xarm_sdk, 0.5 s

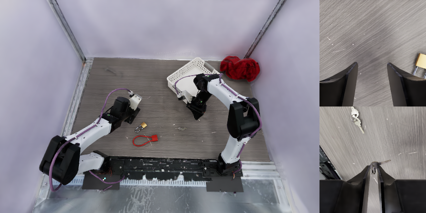R 263 -180 80, -24 33 -91, 90 -29 -34, 14. L 287 194 62, 66 -22 -72, -52 -83 -22, 52. Camera -138 22 933, 48 0 -88, 1 -100 1
right.set_servo_cartesian([263.4, -180.1, 80.0, -159.9, -13.0, 67.4])
right.set_gripper_position(138)
left.set_servo_cartesian([286.8, 194.5, 61.9, -163.2, -41.4, -43.3])
left.set_gripper_position(495)

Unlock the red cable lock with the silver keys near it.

right.set_servo_cartesian([284.8, -154.4, 123.5, -140.7, -20.9, 44.9])
right.set_gripper_position(65)
left.set_servo_cartesian([224.4, 139.3, 66.9, -168.0, -22.1, -59.0])
